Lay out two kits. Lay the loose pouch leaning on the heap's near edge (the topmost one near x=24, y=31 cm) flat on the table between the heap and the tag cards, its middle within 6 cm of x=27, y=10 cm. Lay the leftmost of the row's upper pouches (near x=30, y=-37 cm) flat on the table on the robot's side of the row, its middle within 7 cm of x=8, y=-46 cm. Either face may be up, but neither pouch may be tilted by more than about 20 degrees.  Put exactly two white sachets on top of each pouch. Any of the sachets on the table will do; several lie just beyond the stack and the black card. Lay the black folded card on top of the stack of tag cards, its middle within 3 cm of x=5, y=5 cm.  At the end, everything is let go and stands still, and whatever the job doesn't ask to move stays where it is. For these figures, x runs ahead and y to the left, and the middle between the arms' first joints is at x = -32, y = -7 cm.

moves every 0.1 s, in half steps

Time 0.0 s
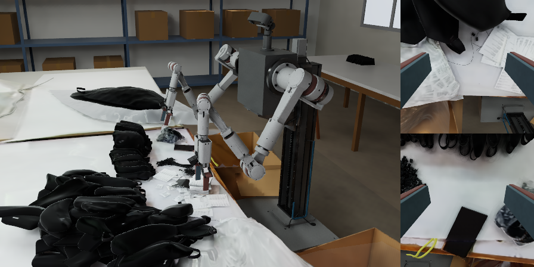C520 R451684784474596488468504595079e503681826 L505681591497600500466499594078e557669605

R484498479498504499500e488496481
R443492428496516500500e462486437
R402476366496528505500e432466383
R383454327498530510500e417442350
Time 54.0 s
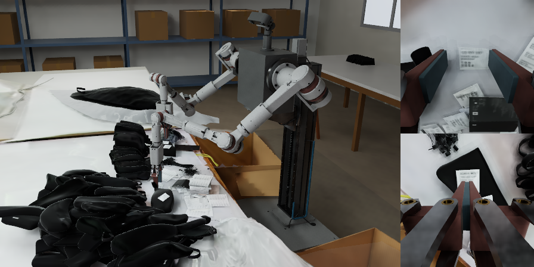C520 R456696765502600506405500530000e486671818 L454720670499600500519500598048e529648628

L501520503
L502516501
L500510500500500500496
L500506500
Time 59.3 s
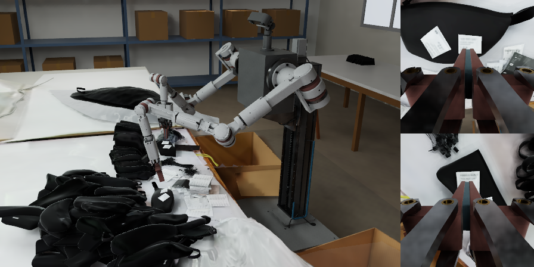C520 R456696763501600506403500526000e485671816 L462698640523597503488500599000e525634613

R504510408492452505500e485490467
R516512371488434508500e481486454
R531516347490420511500e475480446
R548518336489410513500e471474440
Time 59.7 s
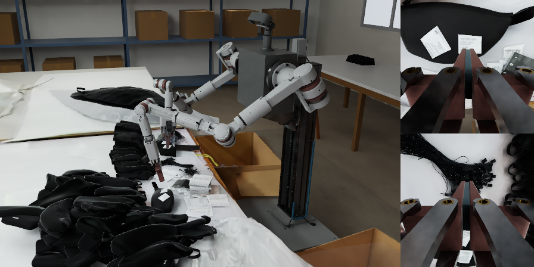C520 R461699733494600495404493472000e481668807 L462698640523597503488500599000e525634613

R565522336489406513500e473470439
R578526347491408512500e474466437
R583528369494414511500e475464440
R582532394496422511500e480466446
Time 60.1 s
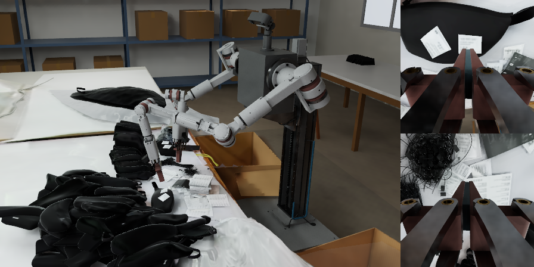C520 R478705701493598483445482418000e476661795 L462698640523597503488500599000e525634613

R571530422498436510500e482468455
R554524447500454506500e487474465
R530514471499474504500e492486480
R510506491499492502500e498494493
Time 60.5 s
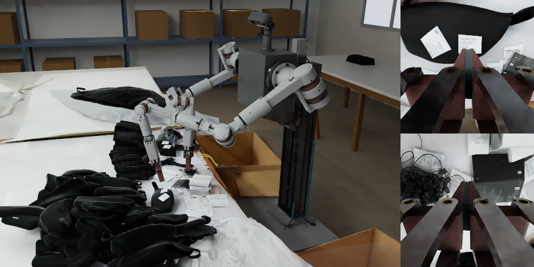C520 R488709691494598480472479406000e474656788 L462698640523597503488500599000e525634613

hold
hold
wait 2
L502504511504506501500e502510507
L508514541509518505500e512540526
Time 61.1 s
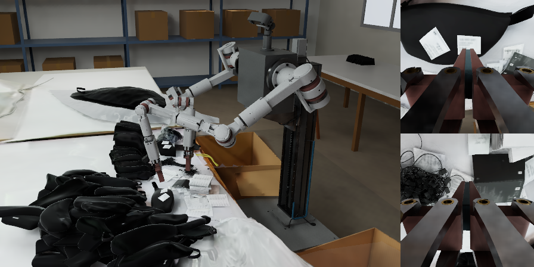C520 R488710691494598480473479406000e474656788 L462699641522598503492499600000e526637615

L515526574514532509500e526574552
L525532593520538514500e543598574
L537534595524536515500e561612589
L546530577525528518500e573608597
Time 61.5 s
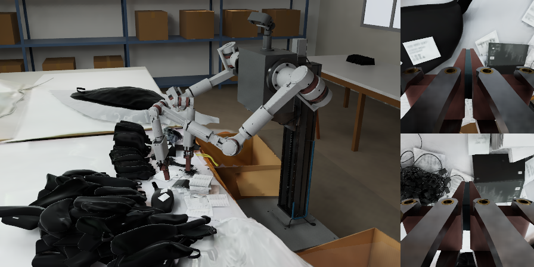C520 R488710691494598480473479406000e474656788 L468704657512599512520486597000e536656629

L555528554522516515500e579594597
L557528530518508509500e576574590
L552524511512502507500e561552572
L537516505509498503500e542530543
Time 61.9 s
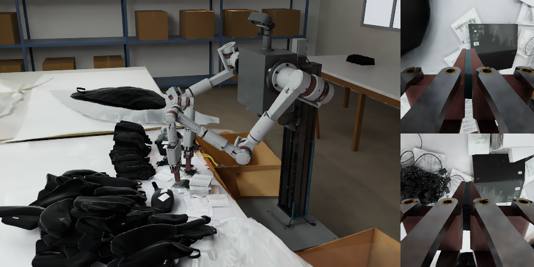C520 R488710691494598480473479406000e474656788 L477709662506598521527478594000e549670645

L516508504e517512517
L504502501
hold
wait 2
R497512497500496500500 L499510497500498500500
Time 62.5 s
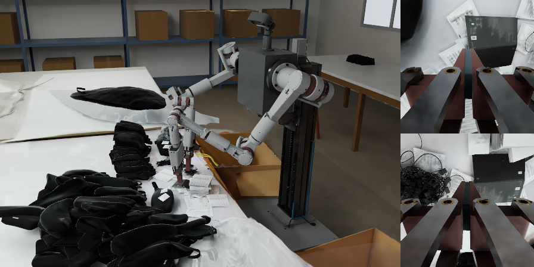C520 R488710691494598480473479406000e474657788 L480711663506597523526476593000e552672647

R494522493500494500500 L500520496500496500500
R494526493502494501500e531534497 L500522494500494500500e508510460
R496526494500494500500e542544496 L498522493500494500500e506510449
R505518493 L500516489
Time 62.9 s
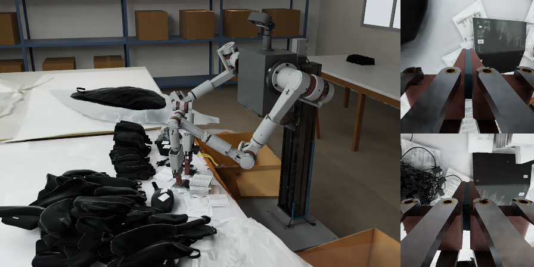C520 R487715690495598480478479405000e478661788 L479714662505597524523476594000e553674642

R501520498 L501518496
R500526500e537534499 L500524500e506506460
R502520501e544540495 L502520501e502502449
R507514498 L502516494
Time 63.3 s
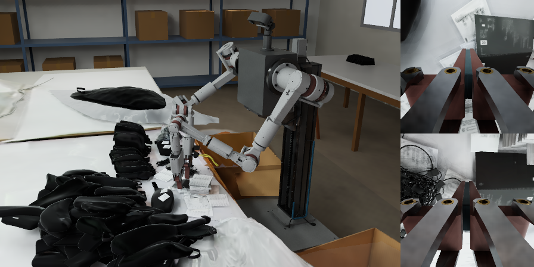C520 R487719689495598479478479405000e484667789 L480718662505597524523475594000e555675636

R501514498 L501514498
R498508493e525516490 L502508505e499498474
R498502489e528516483 L504502512e497496469
R501500485 L504500508
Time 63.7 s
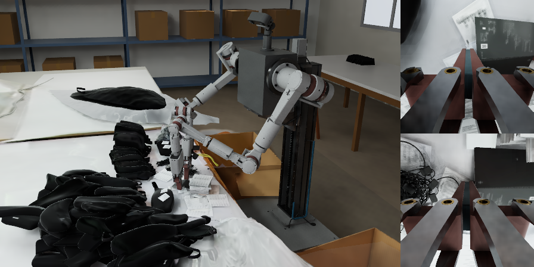C520 R486720688495598480477479405000e488670787 L479720662504597523522477595000e555675631

R500500487 L503500510
R497496490 L500496506
R494492493e510504489 L496492500e488488470
R480480497e504498489 L480480503e473476464
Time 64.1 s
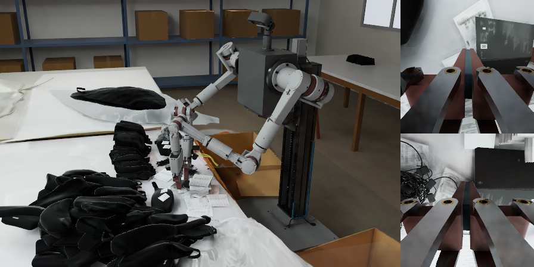C520 R485720688496598481477481405000e489670785 L478718662504597523521477595000e553673628

R469470497 L466470500
R472452496 L472452500
R482438498 L484438503
R503438492 L503442497e479478477
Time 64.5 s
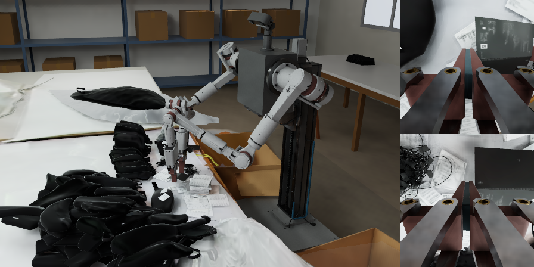C520 R481712688496598481477481404000e486666783 L474710662504597522521477595000e547668627

R520444486 L520446492e491486467
R515470488e511498476 L513472494
R502492494e512506490 L500494500
R501498496
